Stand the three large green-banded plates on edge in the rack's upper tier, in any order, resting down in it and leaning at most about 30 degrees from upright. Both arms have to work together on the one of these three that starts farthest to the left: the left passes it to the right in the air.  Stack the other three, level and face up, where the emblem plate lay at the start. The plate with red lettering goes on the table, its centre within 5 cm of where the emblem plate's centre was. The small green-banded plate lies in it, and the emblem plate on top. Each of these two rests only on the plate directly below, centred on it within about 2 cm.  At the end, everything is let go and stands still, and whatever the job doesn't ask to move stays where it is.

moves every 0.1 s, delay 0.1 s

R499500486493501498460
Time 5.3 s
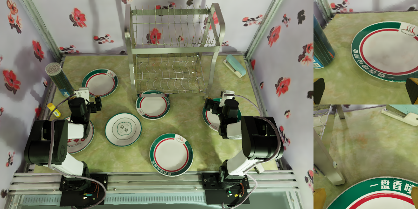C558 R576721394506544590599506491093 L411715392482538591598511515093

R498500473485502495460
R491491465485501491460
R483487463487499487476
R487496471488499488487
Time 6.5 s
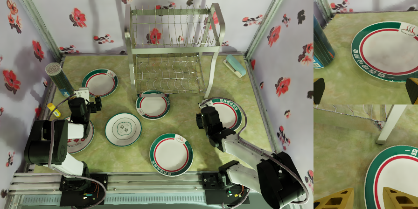C558 R555718372504561579597479512030 L411715392482538591598511515093

R491499475496496484500
R491497474497495484500
R491494473498496484500
R490490478500496487500
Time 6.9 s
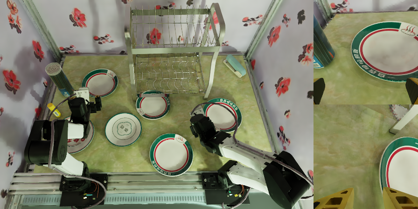C558 R549721363506565576591465524030 L411715392482538591598511515093

R489489476500496488500
R491489474500496487500
R492490476501496488500
R492492474500495487500
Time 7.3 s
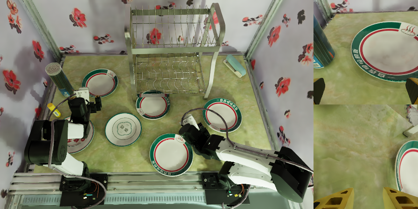C558 R540720352503566575580454538030 L411715392482538591598511515093

R493494472500494485500
R495493477500495486500
R495492475500494485500
R496492472500493483500
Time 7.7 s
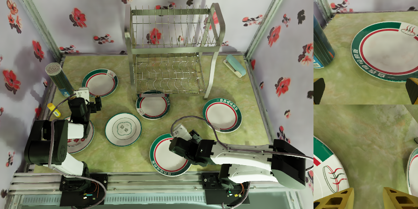C558 R534720343500568573569447549030 L411715392482538591598511515093

R498492477501494486500
R500491476502494485500
R501490474502494483500
R500490478503494485500
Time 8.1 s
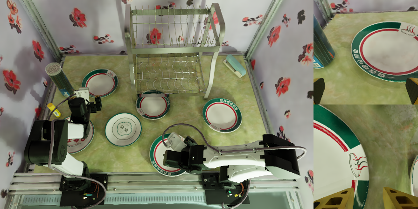C558 R529720333500570571555441558030 L411715392482538591598511515093

R500488476503494485500
R502486474503493483500
R501486475503493483500
R501486473503492484500
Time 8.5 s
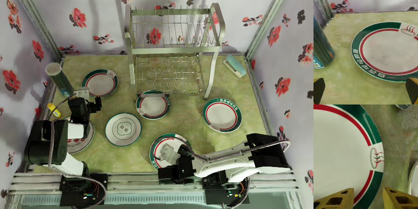C558 R525719324500570571542436564030 L411715392482538591598511515093

R504486471503493483500
R503485469503492483500
R501487467503492484500
R503489468503492485500
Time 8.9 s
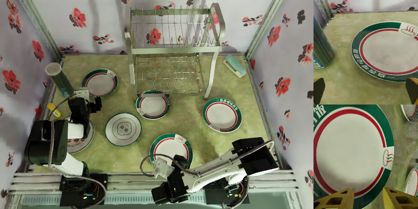C558 R519717311498570571524431569030 L411715392482538591598511515093

R503491470504493486500
R505491477504495488500
R507497485505496489500
R510501492506497489500
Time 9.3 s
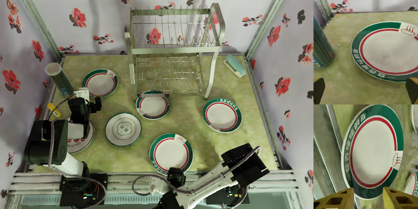C558 R515717299495571570512431571030 L411715392482538591598511515093

R510503495506497489500
R509502497506498491500
R507500498506498493500
R505499498505498494500
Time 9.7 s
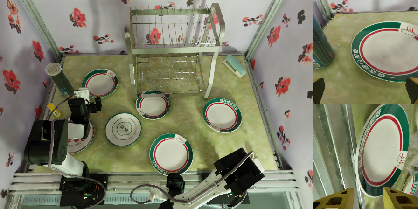C558 R516721296497570572504428570030 L411715392482538591598511515093

R504499498505498494500
R503499498505499495500
R503500498504498495500
R503499499504499496500
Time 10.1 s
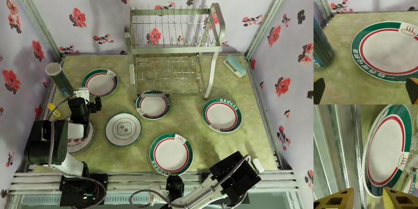C558 R516723294497568573500427568030 L411715392482538591598511515093

R503497500504499497500
R504495502504500497500
R504494502504500497500
R504494503504500497500
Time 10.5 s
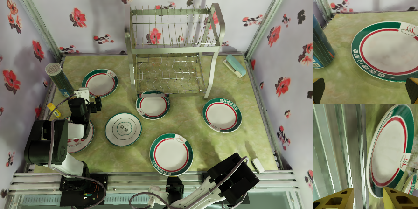C558 R516724293497568573499427568030 L411715392482538591598511515093

R504494503504500497500
R505494504504500497500
R506493504504500496500
R505494505503500496500
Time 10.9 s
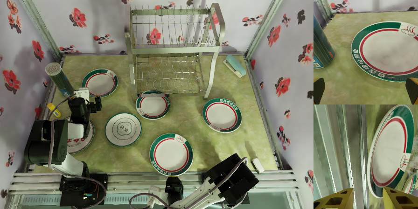C558 R516724293497568573500427568030 L411715392482538591598511515093

R504495504503500497500
R503497503
R501498502
hold
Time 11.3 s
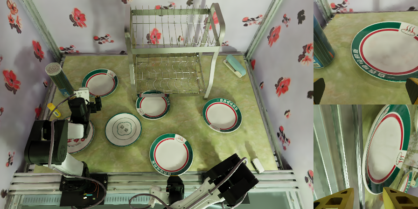C558 R517722294499566575497425566030 L411715392482538591598511515093

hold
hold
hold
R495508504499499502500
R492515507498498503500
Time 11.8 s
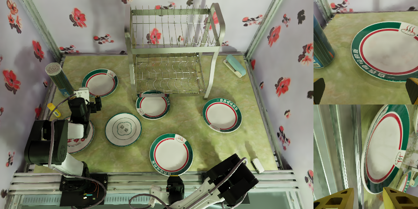C558 R517722294499566575497425566030 L411715392482538591598511515093

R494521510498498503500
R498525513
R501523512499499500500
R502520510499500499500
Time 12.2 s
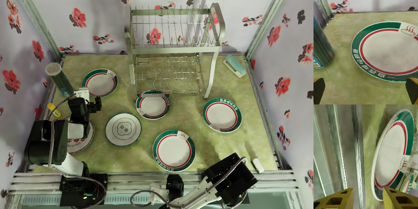C558 R517726297498566576498424566030 L411715392482538591598511515093

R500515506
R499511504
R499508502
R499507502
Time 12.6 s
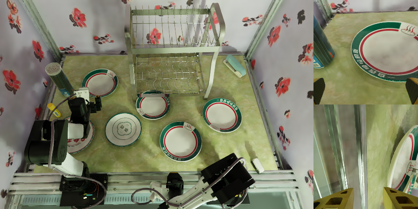C558 R517729298499565576498424565030 L411715392482538591598511515093

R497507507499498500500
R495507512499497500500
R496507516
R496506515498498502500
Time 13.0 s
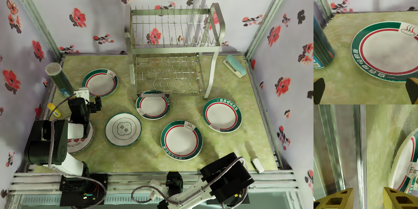C558 R517730301500565576497424565030 L411715392482538591598511515093

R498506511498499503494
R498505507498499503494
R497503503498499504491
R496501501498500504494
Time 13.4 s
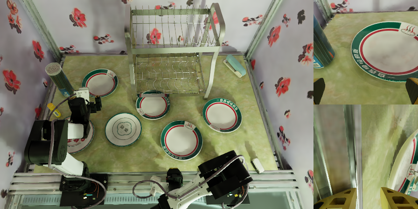C558 R518732304501564576495424564025 L411715392482538591598511515093

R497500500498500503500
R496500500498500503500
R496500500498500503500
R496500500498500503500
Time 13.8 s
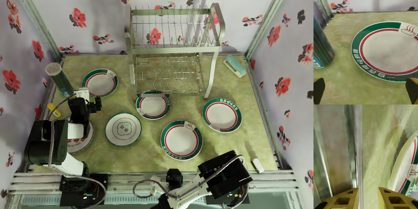C558 R518733305500565576496424565019 L411715392482538591598511515093

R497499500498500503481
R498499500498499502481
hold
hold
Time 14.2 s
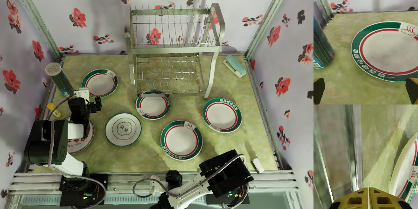C558 R517733305499566575497425566000 L411715392482538591598511515093

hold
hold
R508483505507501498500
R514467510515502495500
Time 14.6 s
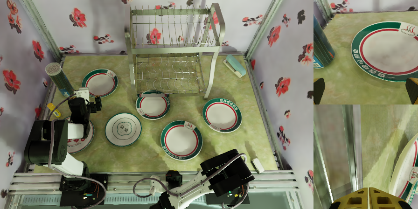C558 R517733305498566575497425566000 L411715392482538591598511515093

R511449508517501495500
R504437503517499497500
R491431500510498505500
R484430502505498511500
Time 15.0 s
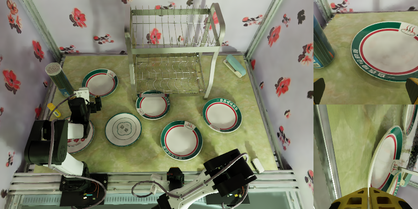C558 R518721306499557582496418557000 L411715392482538591598511515093

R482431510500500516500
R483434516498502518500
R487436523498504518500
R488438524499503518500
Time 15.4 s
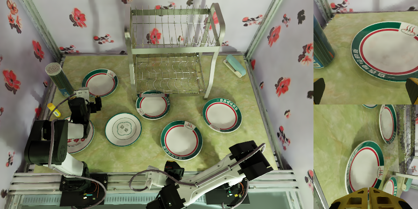C558 R511701308488559580515422560000 L411715392482538591598511515093

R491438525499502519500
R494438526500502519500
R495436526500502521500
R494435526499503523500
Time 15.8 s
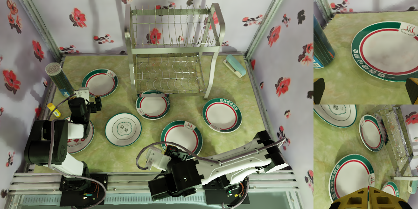C558 R509685316480559578533429562000 L411715392482538591598511515093

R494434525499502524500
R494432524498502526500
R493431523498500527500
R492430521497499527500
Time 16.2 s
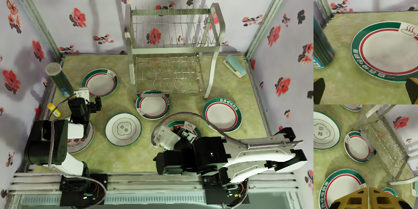C558 R511662326471554579554441560000 L411715392482538591598511515093

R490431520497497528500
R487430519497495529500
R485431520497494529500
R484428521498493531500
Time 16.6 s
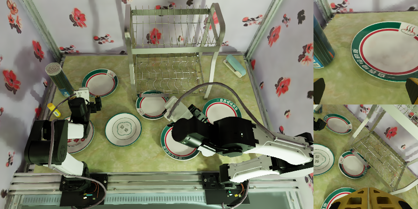C558 R513645335463548579567455559000 L411715392482538591598511515093

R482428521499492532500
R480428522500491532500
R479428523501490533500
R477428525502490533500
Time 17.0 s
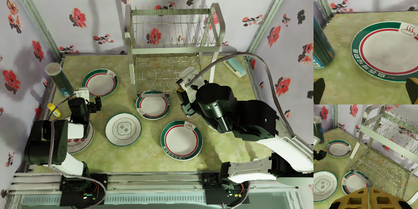C558 R515624346453538580579477557000 L411715392482538591598511515093

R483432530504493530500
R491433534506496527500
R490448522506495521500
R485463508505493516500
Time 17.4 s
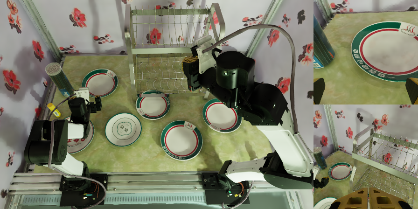C558 R518608358451526583585494552000 L411715392482538591598511515093

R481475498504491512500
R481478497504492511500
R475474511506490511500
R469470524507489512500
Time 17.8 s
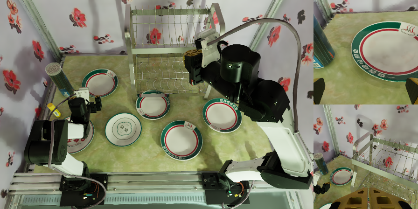C558 R517606360448523582584497554000 L411715392482538591598511515093

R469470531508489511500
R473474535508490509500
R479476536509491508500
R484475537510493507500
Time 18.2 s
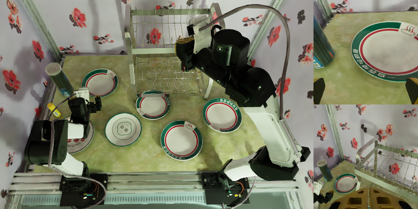C558 R511604371444521580582501557000 L411715392482538591598511515093

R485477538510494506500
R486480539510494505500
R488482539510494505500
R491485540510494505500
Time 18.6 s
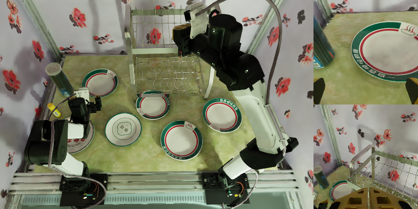C558 R510604383444518580582502557000 L411715392482538591598511515093

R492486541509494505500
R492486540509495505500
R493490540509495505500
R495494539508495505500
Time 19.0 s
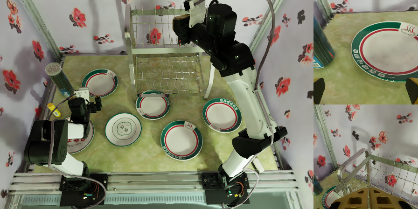C558 R510606398444517581582503557000 L411715392482538591598511515093

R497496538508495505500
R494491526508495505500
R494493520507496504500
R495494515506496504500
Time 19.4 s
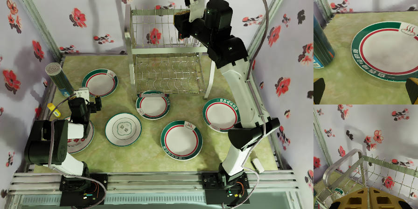C558 R512611409444517581582504557000 L411715392482538591598511515093

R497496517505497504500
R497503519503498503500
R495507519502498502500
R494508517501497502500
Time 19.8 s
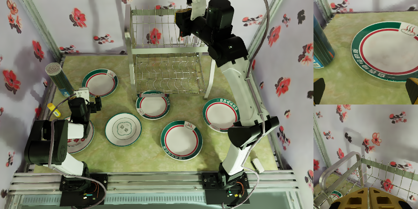C558 R513610411444515581583504556000 L411715392482538591598511515093

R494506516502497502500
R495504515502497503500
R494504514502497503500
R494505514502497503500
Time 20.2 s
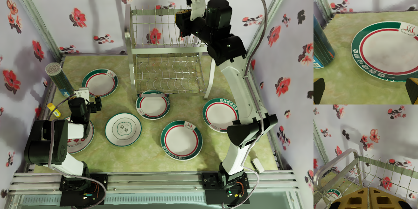C558 R514614414444517581583505556000 L411715392482538591598511515093

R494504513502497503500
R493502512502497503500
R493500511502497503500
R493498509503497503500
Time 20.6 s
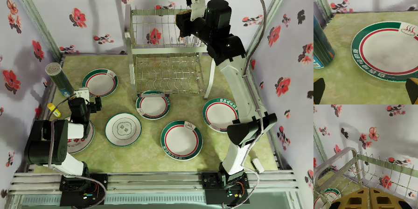C558 R514616416444518581583505556000 L411715392482538591598511515093

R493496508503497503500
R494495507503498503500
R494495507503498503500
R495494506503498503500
